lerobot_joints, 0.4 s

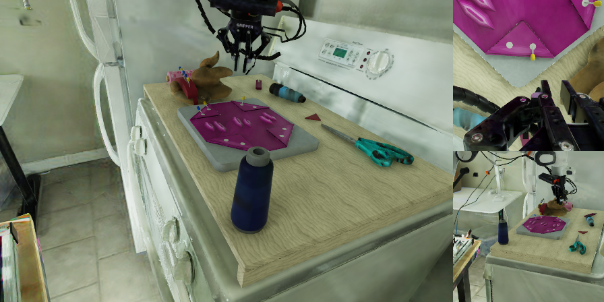R joints 1 20 13 -88 1 112 -26, 664 162 178, 5 11 -99, -61 79 6, 19. Camera 217 -372 348, 52 67 -53, 81 -59 5
{"j1.pos": 0.8, "j2.pos": 20.3, "j3.pos": 13.1, "j4.pos": -87.7, "j5.pos": 0.6, "j6.pos": 111.8, "j7.pos": -25.6, "grip.pos": 22}

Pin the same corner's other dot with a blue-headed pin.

{"j1.pos": -1.8, "j2.pos": 8.9, "j3.pos": 17.3, "j4.pos": -103.6, "j5.pos": 12.0, "j6.pos": 123.4, "j7.pos": -45.4, "grip.pos": 22}
